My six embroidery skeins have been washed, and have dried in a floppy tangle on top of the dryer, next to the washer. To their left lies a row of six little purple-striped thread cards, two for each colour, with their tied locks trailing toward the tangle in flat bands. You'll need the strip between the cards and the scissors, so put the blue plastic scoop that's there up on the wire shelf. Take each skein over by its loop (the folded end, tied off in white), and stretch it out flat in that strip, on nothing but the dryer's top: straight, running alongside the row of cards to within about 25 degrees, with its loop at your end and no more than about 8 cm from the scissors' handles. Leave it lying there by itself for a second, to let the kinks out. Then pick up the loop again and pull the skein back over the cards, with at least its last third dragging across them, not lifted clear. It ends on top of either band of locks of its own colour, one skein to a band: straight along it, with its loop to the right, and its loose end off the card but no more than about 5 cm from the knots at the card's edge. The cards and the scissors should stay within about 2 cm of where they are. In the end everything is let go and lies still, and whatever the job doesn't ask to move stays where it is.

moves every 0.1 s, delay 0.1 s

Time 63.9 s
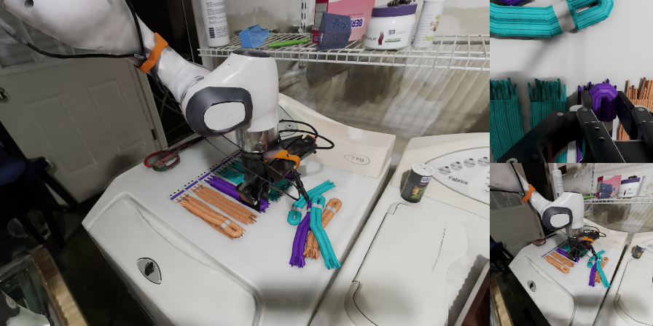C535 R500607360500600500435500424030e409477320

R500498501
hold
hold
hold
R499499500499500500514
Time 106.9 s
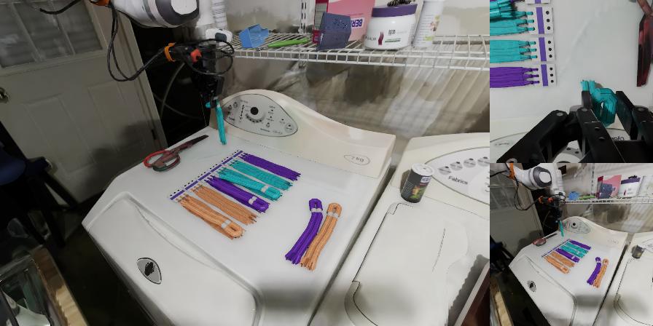C535 R466571434499600499426500568030e394483340

R458556451501495499490
R451552443502496500490
R446548439502497501490
R444546437503498501490
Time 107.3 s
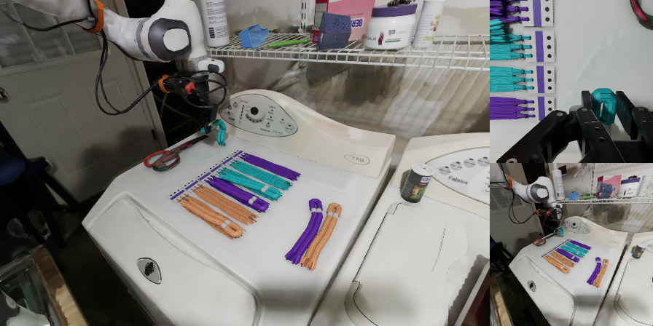C535 R458588425500600498424502564030e391479336

R445543440503499500490
R447540442
R453532450
R459525456
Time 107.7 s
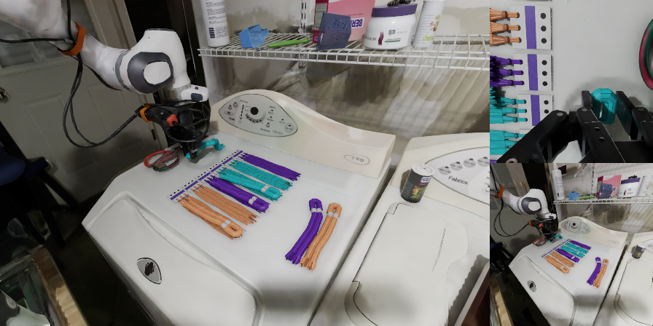C535 R446602410500600497423502564030e388474328

R468516467
R476509475
R482504483
R487501488
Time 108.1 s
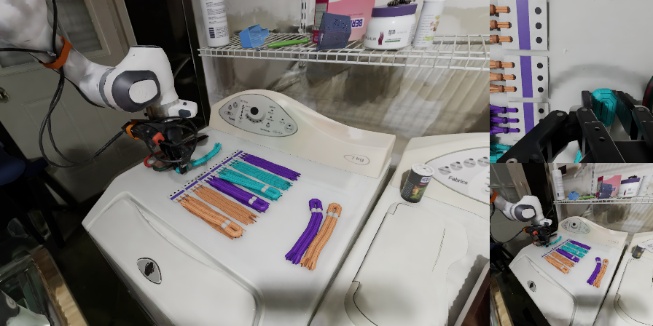C535 R440607402500600498423501563030e387472323

R489501491
R490501493
R491501493502500500514
R491501493501500500511
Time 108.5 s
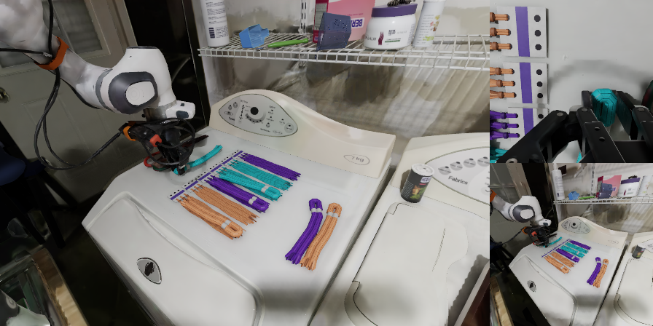C535 R438608401500600499423500563030e387471322

R494493494501501500511
R498485496500502500505
R501478498
R501474498500503500500
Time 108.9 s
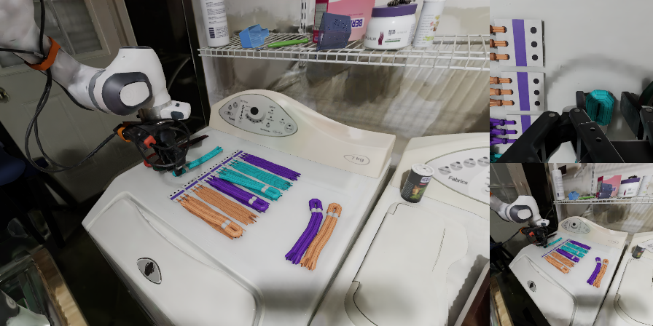C535 R436606400501600500423500564042e387470318

R500481497
R499488496
R499495496498501502500
R500500496497500502500
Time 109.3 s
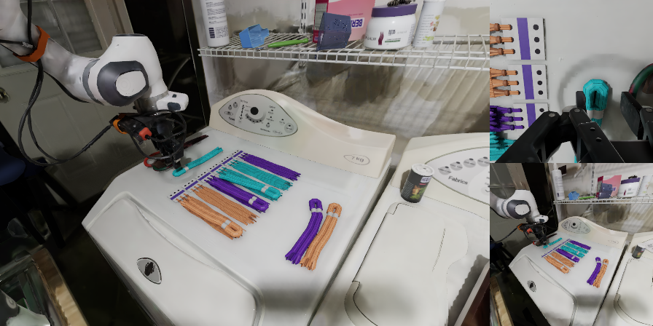C535 R437600401501600503424499566042e387469314

R500501497497500502500
R501501497497500501500
hold
R502499501
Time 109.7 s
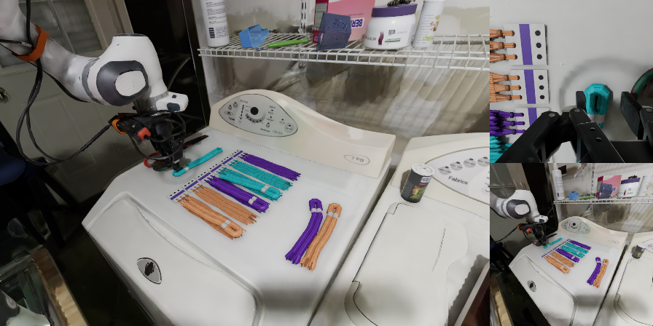C535 R436600399500600501425500566042e387469313

R502499503
R503499503
R503500503
R502501502
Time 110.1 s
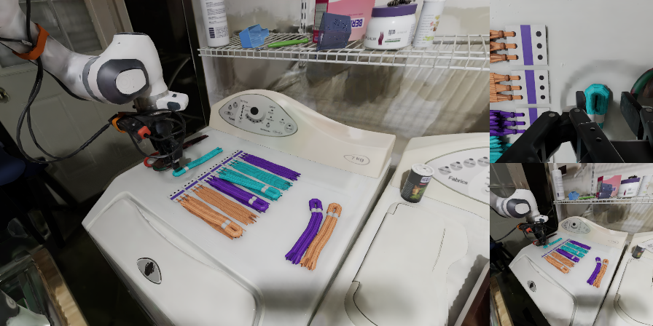C535 R436600399500600500425500566042e387469313

R502502501
R501503501
R501502500
hold
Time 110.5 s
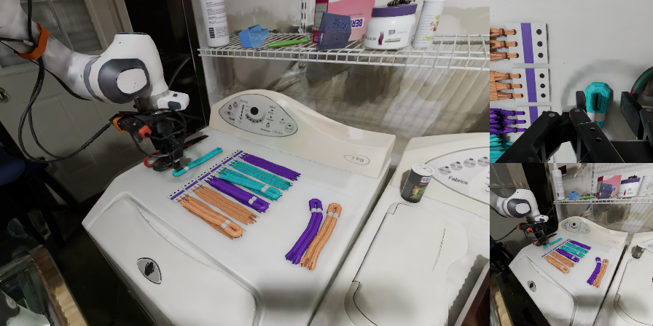C535 R437600399500600500425500566042e387469314

hold
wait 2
R502506503500501500500
R503513505500503500500
R505520508500504500500
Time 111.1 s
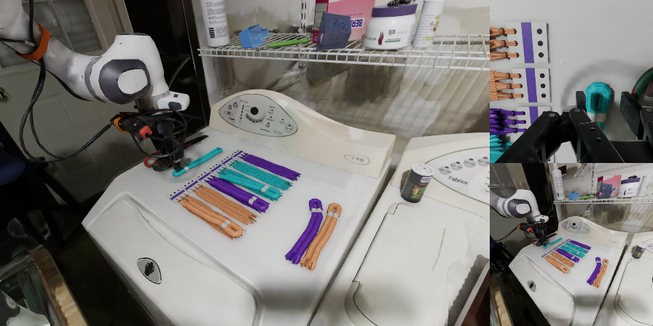C535 R437601399500600499425501566042e387469315

R506524511501506500500
R505523511502506501500
R504520509502504501500
R502514507502503501500
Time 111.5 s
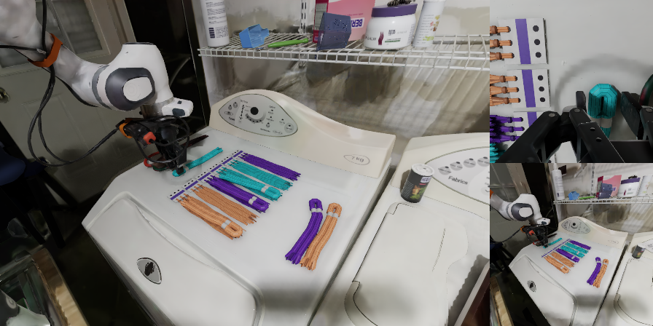C535 R438606400500600498427502568042e387471320

R501509507503502500500
R500505506503501501500
R499503506503501501500
R498502505503501501500
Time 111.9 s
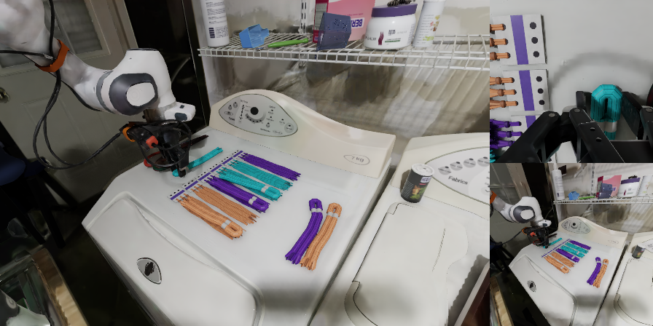C535 R439609401501600497428503569042e387472323

R498502505503501501500
R498502505503501501500
R499502504
R500502501502500501460
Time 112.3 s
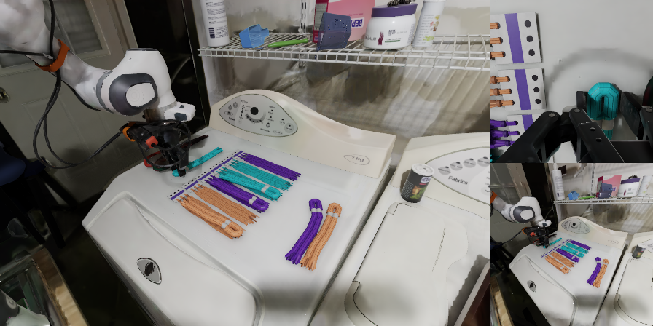C535 R438609402500600499428501570042e387472323

R500502500501500500460
R500501499500500500462
R499501498500500500470
R505493503500495500470
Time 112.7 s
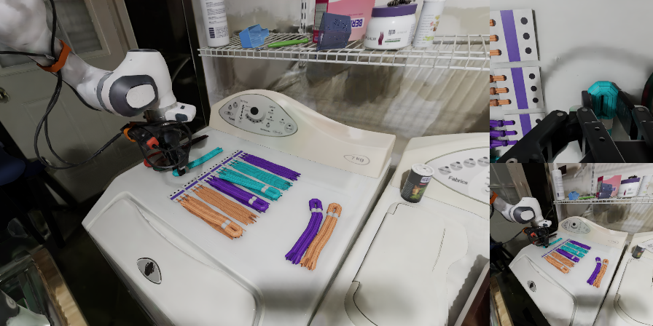C535 R439609403500600500428500570030e387472324

R511486508500491500470
R523471517500482500490
R533459524499475500490
R541456525498464501490
